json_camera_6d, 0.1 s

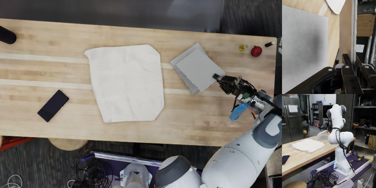R 334 -74 805, -70 -56 44, -25 -39 -89, 8. Camera 939, 3 0 -100
{"arm": {"position": [0.334, -0.074, 0.805], "rotation": [-0.672, 0.730, -0.128, -0.252, -0.387, -0.887], "gripper": 0.008}}

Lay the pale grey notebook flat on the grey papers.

{"arm": {"position": [0.347, -0.089, 0.818], "rotation": [-0.666, 0.732, -0.141, -0.236, -0.386, -0.892], "gripper": 0.000}}
